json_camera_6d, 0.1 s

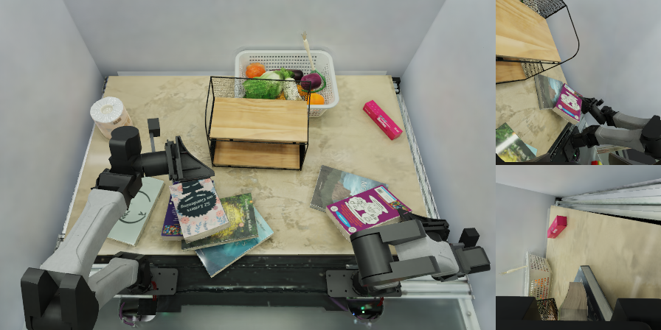R 430 141 926, 5 -62 78, 14 78 61, 21. L -99 25 797, 95 -13 27, 26 -11 -96, 69. Camera 959, 0 -49 -87
{"right": {"position": [0.430, 0.141, 0.926], "rotation": [0.989, -0.078, -0.127, 0.140, 0.781, 0.609], "gripper": 0.021}, "left": {"position": [-0.099, 0.025, 0.797], "rotation": [-0.160, -0.984, 0.074, 0.260, -0.115, -0.959], "gripper": 0.069}}

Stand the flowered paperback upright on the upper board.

{"right": {"position": [0.418, 0.134, 0.905], "rotation": [0.994, -0.078, -0.081, 0.111, 0.788, 0.605], "gripper": 0.000}, "left": {"position": [-0.090, 0.058, 0.771], "rotation": [-0.024, -0.996, 0.089, 0.098, -0.091, -0.991], "gripper": 0.070}}
